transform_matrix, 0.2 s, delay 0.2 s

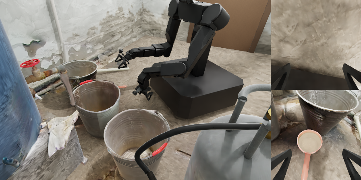R 616 -266 313, 85 -10 -52, -3 -99 15, 99. L 497 49 151, -12 -4 -99, 31 -95 0, 99. Base. Camera 962 1035 956, -30 -77 -56, -93 37 0
right matrix: 0.526 -0.025 0.850 0.616 0.112 -0.989 -0.098 -0.266 0.843 0.147 -0.517 0.313; gripper: 0.099
left matrix: 0.944 0.306 -0.121 0.497 0.303 -0.952 -0.042 0.049 -0.128 0.003 -0.992 0.151; gripper: 0.099
base: 0.000 0.000 0.000

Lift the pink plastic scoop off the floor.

right matrix: 0.527 -0.025 0.849 0.616 0.111 -0.989 -0.099 -0.266 0.842 0.147 -0.518 0.313
left matrix: 0.944 0.307 -0.122 0.497 0.304 -0.952 -0.043 0.049 -0.129 0.004 -0.992 0.151
base: 0.018 -0.007 -0.041
